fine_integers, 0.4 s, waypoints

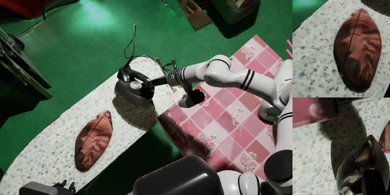R 433 -120 182, 41 50 -76, -14 86 49, 26. L 214 296 117, 39 -31 -87, -62 -78 0, 26. Camera 119 26 1038, 29 -13 -95, -41 -91 0
43337,-11985,18235,-359,25930,7267,2568,21429,29616,11707,27211,-9529,7191,2596

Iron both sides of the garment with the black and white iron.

42874,-8743,19149,-1914,25518,7437,0,21435,29609,11705,27213,-9522,7187,2560
